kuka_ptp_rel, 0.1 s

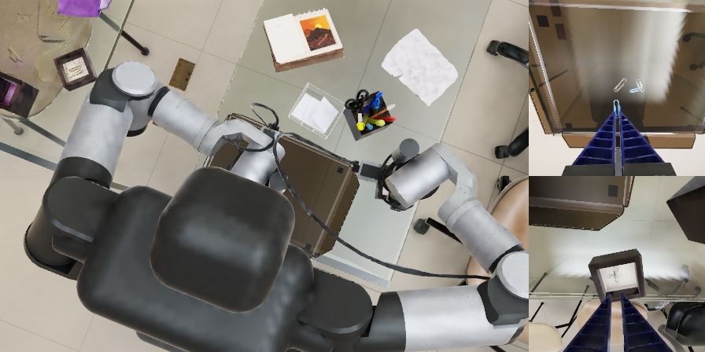R joints -62 -80 81 -115 -71 62 -128, 295 -316 77, 0 0 -100, 100 8 0, 15. L joints -63 24 -77 -114 57 92 -14, 179 -8 67, 0 0 -100, 1 -100 0, 8. Camera 109 -67 1408, 7 3 -100, 36 -93 -1

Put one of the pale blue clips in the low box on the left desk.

R: GRIP(14.9)
L: PTP_REL {A1 0.05, A2 2.07, A3 0.08, A4 -1.56, A5 0.44, A6 -0.19, A7 1.33}
L: GRIP(4.9)
